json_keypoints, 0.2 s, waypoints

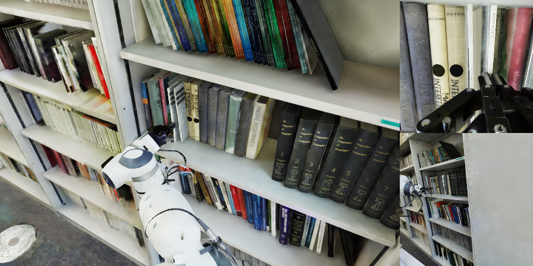R 740 449 528, 99 -12 0, 12 99 -7, 6. Camera 13 -2 1145, 72 33 -61, 42 -91 1
{"arm": {"points": [620.9, 463.6, 527.9, 738.5, 436.5, 529.2, 741.5, 462.2, 527.3]}}

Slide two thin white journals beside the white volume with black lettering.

{"arm": {"points": [622.3, 463.7, 528.0, 739.3, 431.6, 529.5, 743.5, 466.6, 526.9]}}
